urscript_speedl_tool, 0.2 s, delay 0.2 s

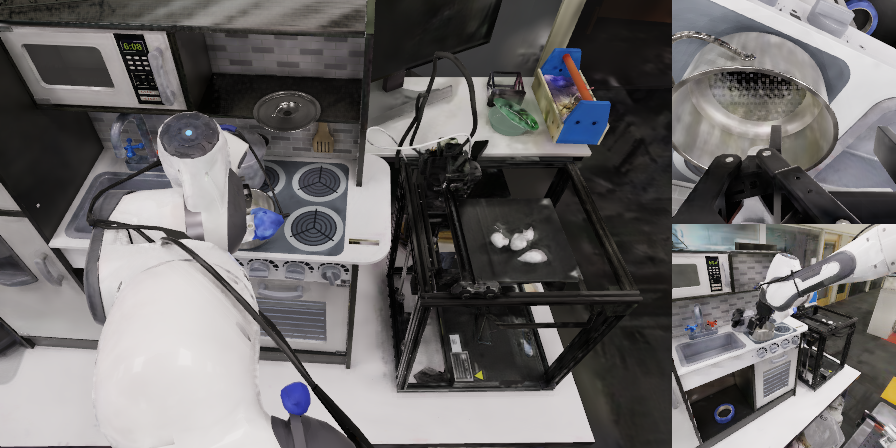R -222 669 573, -15 91 39, -93 0 -36, 69. Camera 1249, 1 77 64, 100 -1 0

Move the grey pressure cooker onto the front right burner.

speedl(in_tool([-0.091, 0.050, 0.006, 0.28, -0.11, 0.39]), a=5)
rq_move(56)
